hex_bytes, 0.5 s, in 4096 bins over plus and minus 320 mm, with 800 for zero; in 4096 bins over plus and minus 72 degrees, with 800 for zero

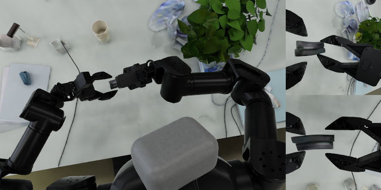R -72 958 239, -48 87 9, -30 -26 92, 39. L -128 945 215, 72 63 29, 38 0 -93, 61. Camera 1130, 0 98 17, 100 0 0

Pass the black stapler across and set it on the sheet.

800800800800800800FFF8017FC82E800800800572
